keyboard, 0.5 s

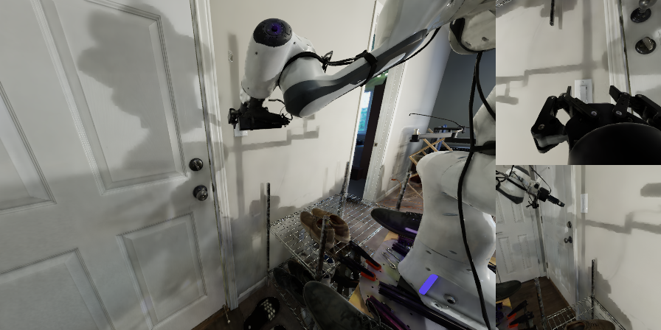R -11 0 607, -19 48 86, -97 1 -22, 87. Camera 525, -1 27 96, 100 4 0

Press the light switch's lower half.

> r25 w32 i5 e2 j2
